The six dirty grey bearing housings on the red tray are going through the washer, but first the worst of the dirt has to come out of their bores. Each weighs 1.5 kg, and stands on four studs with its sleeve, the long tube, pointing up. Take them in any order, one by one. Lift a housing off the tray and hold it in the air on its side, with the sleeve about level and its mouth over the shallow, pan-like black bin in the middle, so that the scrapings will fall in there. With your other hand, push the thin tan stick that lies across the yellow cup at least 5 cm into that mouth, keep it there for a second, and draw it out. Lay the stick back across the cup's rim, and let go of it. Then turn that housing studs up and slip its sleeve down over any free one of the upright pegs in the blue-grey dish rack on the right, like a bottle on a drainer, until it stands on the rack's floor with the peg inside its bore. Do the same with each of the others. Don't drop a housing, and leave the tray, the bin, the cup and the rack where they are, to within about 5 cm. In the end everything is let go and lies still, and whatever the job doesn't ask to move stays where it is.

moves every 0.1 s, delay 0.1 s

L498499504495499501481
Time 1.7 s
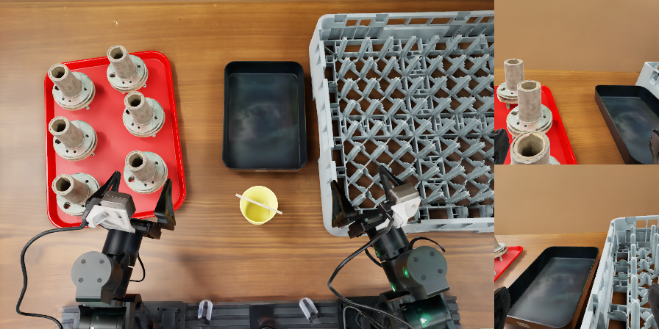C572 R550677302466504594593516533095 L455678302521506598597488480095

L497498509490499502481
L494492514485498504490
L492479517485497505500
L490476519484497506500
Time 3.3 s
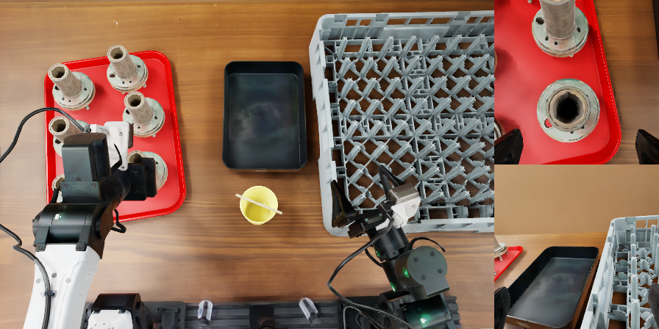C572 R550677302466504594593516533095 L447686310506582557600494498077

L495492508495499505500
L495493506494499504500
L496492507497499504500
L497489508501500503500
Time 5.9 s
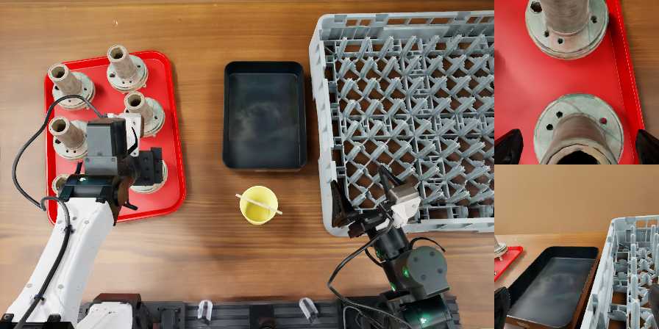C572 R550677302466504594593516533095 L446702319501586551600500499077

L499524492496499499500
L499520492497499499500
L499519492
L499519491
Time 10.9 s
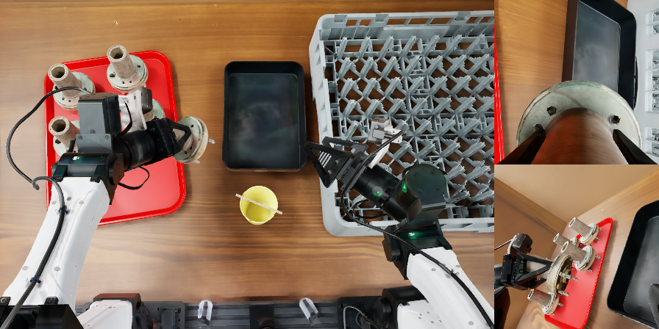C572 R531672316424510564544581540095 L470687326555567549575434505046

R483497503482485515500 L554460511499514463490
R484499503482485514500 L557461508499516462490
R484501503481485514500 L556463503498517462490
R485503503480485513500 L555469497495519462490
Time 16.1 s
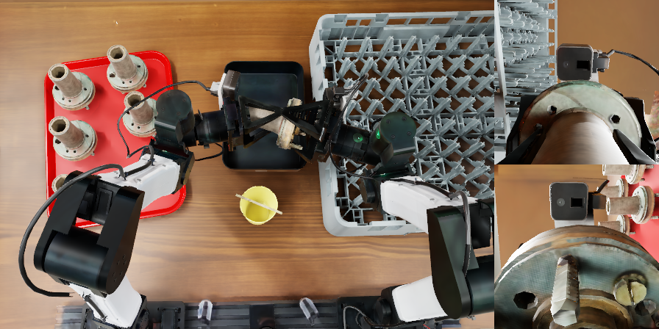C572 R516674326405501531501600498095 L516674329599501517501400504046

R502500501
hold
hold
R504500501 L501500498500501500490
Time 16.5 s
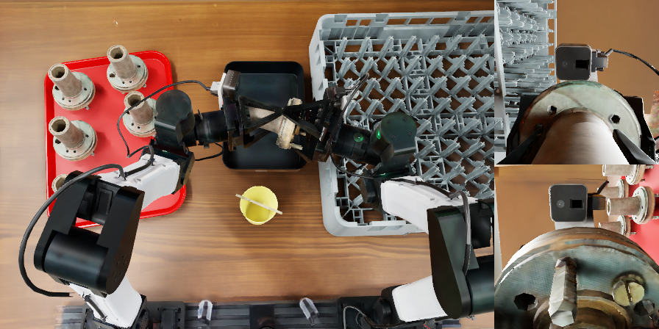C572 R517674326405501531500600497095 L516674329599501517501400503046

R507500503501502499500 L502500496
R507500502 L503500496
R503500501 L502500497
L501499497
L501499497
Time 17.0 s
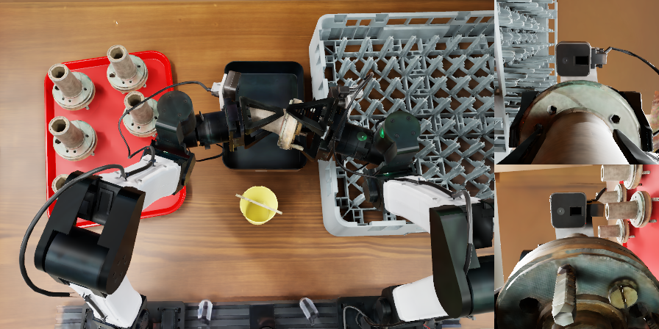C572 R518674327406502533500600496095 L517675328599501517501400504046

L501499497
L501499497
L501499497
R500498499 L501499498
R500498499 L501498498
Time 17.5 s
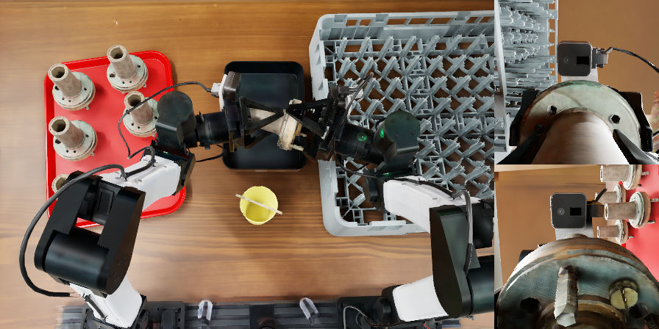C572 R518674327406502533501600497095 L517675328599502517501400504046

R500498499 L501498498
R500498499 L501498498
R500498499 L501498498
R500498499 L501498498
R500498499 L501498498
R500498499500500501460 L501498499
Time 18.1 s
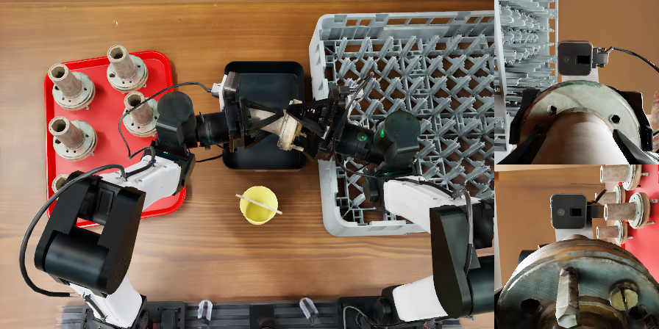C572 R519674327406502533501600498095 L517675328599502517501400504046

R500498499500500501460 L500498499
R499498499500500501460
R499498499500500501460
R499499499500500501460
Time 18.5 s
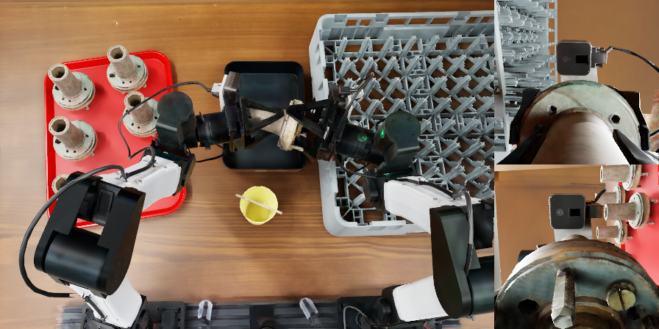C572 R519674327406502533501600498093 L517675328599501517501400503046

R499496499 L500503499500501500523
R499494500 L500506500499501500523
R499494500 L500506500499501500520
R499492501 L500514503496500501500
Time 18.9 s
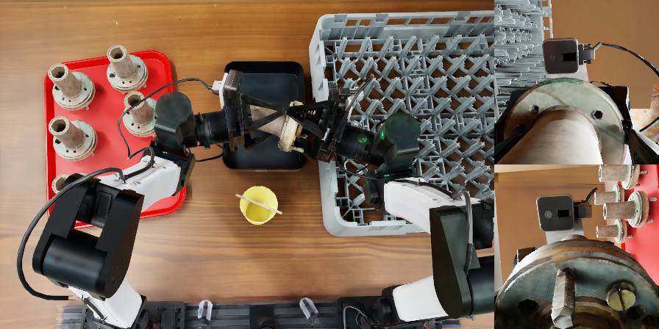C572 R519675326406502534501600496093 L517672327599500515500400499068

R499491501 L500514503496500501500
R499492501 L500514503495500501500
R499492501 L500515503495500502500
R499492501 L500515503495500502500
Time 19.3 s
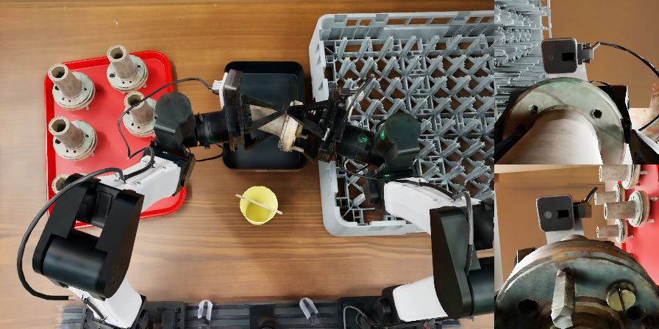C572 R519675326406502534501600496093 L517672327599499515499400499069

R499493501 L500514503496500502500
R499493501 L500514503496500502500
R499493501 L500514503496499501500
R499493501 L500513503496499501500
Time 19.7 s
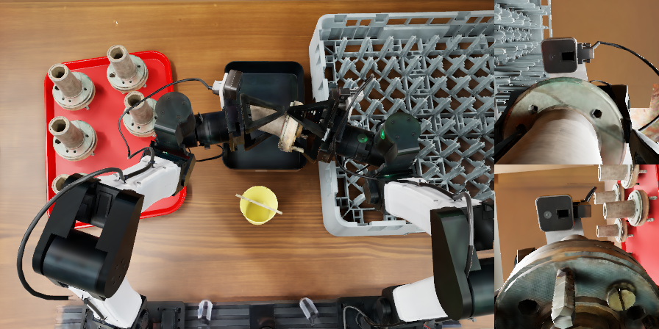C572 R519675326406503533501600495093 L517672327599499515499400500069

R499492502503500500490 L500512503496499501500
R499492501503500500490 L500511503497499501500
R500491501504500500490 L499510503497499501500
R500490501505499500490 L499508503497498501500
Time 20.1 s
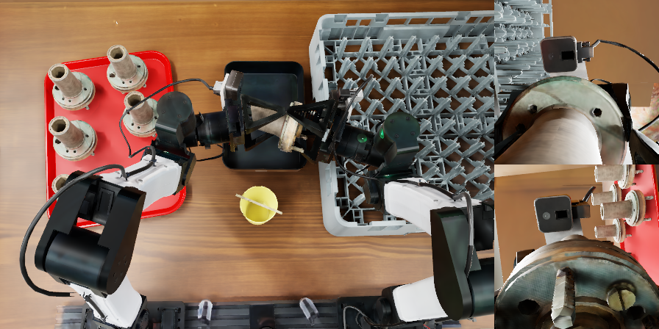C572 R519676327406504534501600493093 L517673327599499513499400500069

R500490501505499500490 L499508502498498501500
R499490499504498500490 L499508502498498501500
R499490499504498500490 L499507502498498501500
R499490499504498501490 L499506502
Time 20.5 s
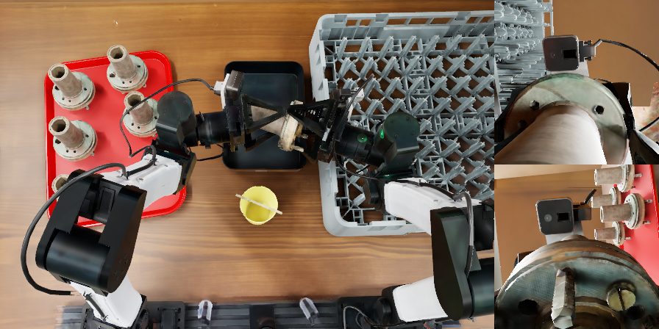C572 R519676327407504535501600493093 L517674327599500513500400501069

R498491500504498501490 L499504501
R499493500 L499504501
R499496501 L499504501
R500498501 L499504500
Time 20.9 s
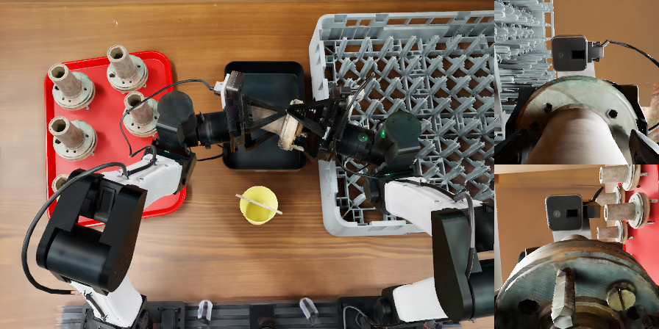C572 R519674327406502534501600497093 L517674327599500513500400501069

L499503500
L499503499
L499503499
L499502499
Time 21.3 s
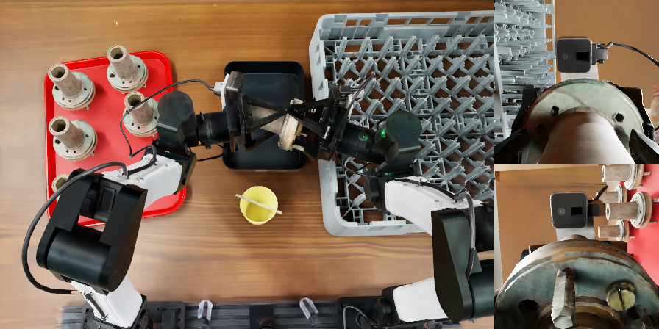C572 R519673327406502533501600498093 L517674327599500514500400502069

L500502499
hold
hold
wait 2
L492500501500500500524
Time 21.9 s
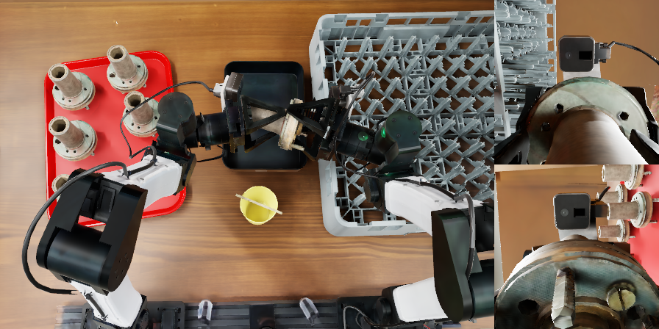C572 R519673327406502533501600497093 L517675327599500514500400502069

L485500502500500500524
L477499500500500500512
L472498498501499500500
L469495489502497500500
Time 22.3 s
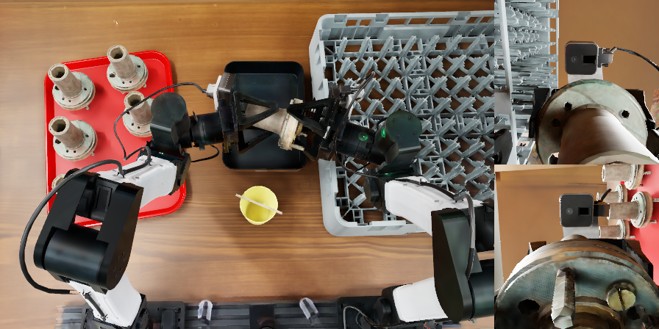C572 R519673327406502533501600497093 L513677328599501517501400505091

L468490481503496499500
L470484478507496500500
L473486479509497502500
L481487482516501507500
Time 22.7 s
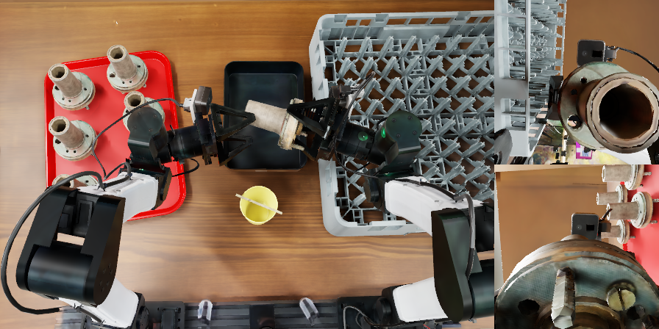C572 R519673327406502533501600497093 L503679324597503523502400507092

L487489485522504511500
L490488488530507513500
L491484490536508513500
L492479495540509513500
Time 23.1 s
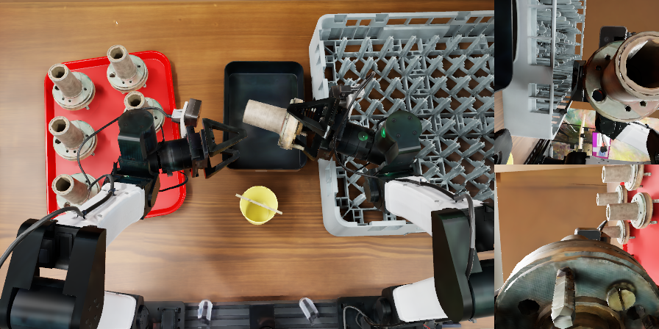C572 R519673327406502534501600497093 L498684318596515522515401504092

L493476497542510513500
L493476498542510513500
L493478499542510514500
L493481501541509514500
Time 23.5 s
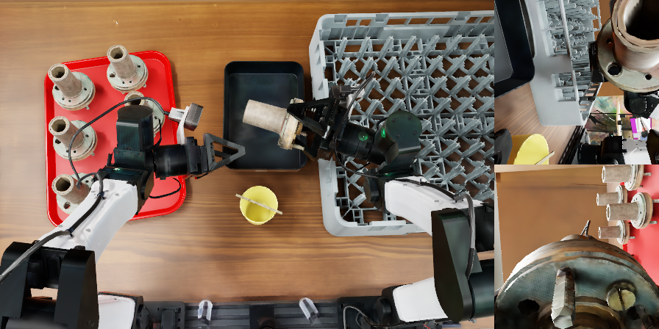C572 R519673327406502534501600497093 L496685313595526516529406481092

L493482503541508514500
L494485504539508514500
L495486503537508515500
L497486504534512513460
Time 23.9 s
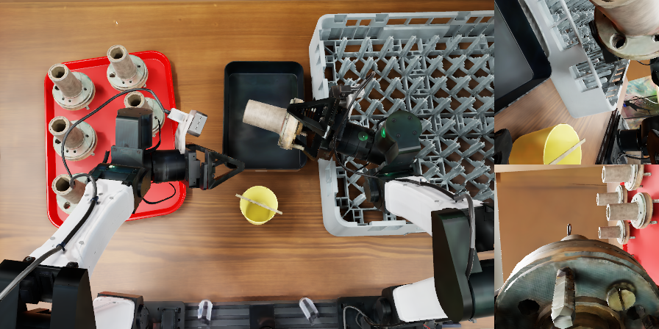C572 R519673327406502534501600497093 L494687310592536516539420455092

L498485504531516512460
L500485505530520511460
L501489505529521510474
L502493504528522510485
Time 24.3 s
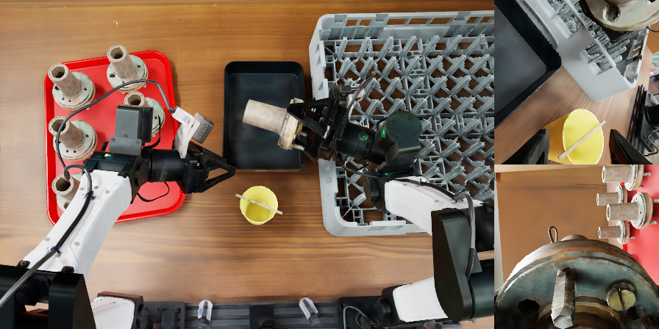C572 R519673327406502534501600497093 L493687309588546510541436435036

L503493503527523510500
L504493504527524509500
L504495504526523509500
L505496503525523509500
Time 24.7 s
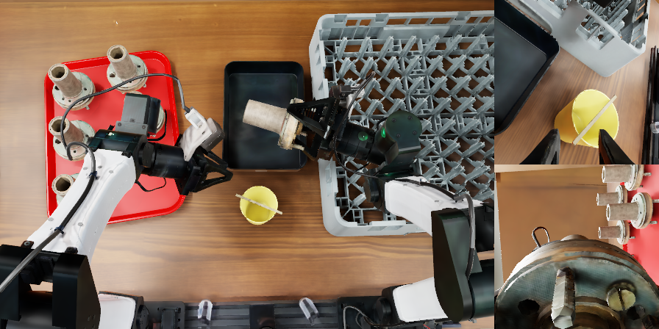C572 R519673327406502534501600497093 L492689307583556500532452418028

L505497503524523510500
L504498503523522510500
L504499503522522510500
L504499503521522510500
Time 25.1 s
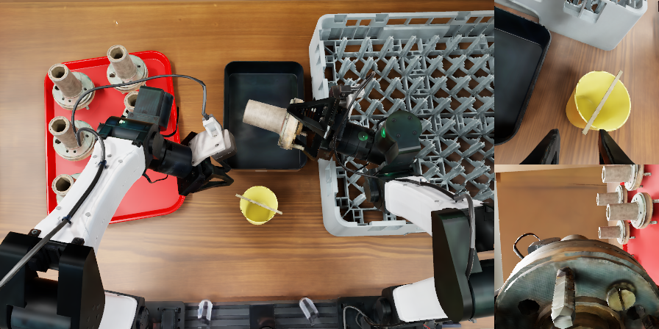C572 R519673327406502534501600497093 L493691305575566492516471406028

L504499503521522510500
L504500503520521510500
L504500502519521510500
L504500502519521510500
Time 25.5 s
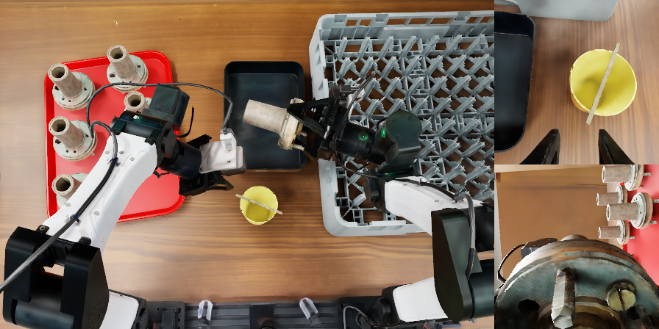C572 R519673327406502534501600497093 L493694303564576488497487401028

L503500503518520510500
L503497505514515506500
L503496505513514506500
L504496504514515507500
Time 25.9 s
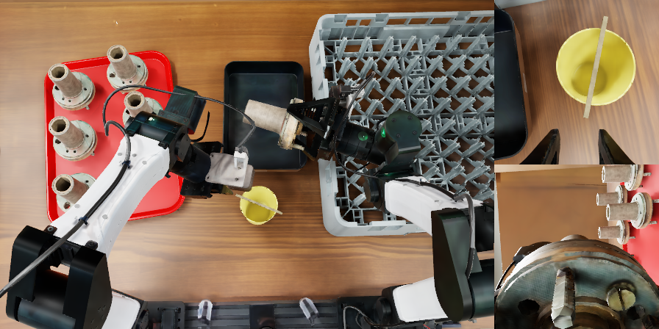C572 R519673327406502534501600497093 L493697302553584488479499402028

L505495503512513505500
L505495504511511505500
L504494505511510504500
L505492505509508502500
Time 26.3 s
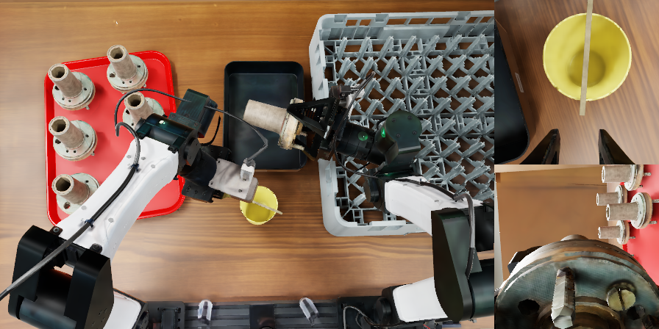C572 R519673327406502534501600497093 L493699300544589489466505406028

L504490505506505500500
L505489506505502499500
L506488506504501498500
L507488505504501497500
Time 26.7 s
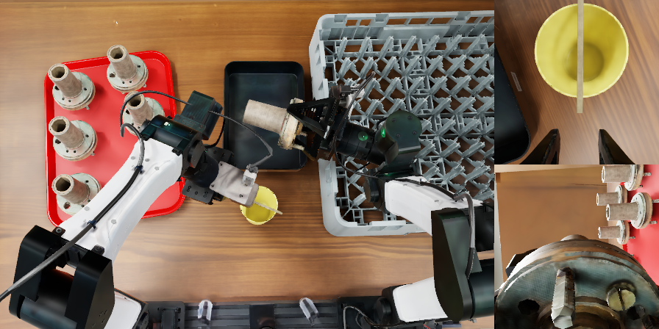C572 R519673327406502534501600497093 L493700300540591490461507408028

L507487505503501497500
L506488504503501497500
L505491504503500497500
L503494501
